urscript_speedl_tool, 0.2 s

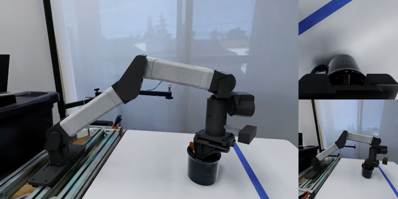R 155 331 473, -4 99 -14, -66 -13 -74, 25. Camera 403, 0 28 96, 100 2 0

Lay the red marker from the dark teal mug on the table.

speedl(in_tool([0.001, -0.002, -0.001, 0.00, 0.00, 0.00]), a=5)
rq_move(167)
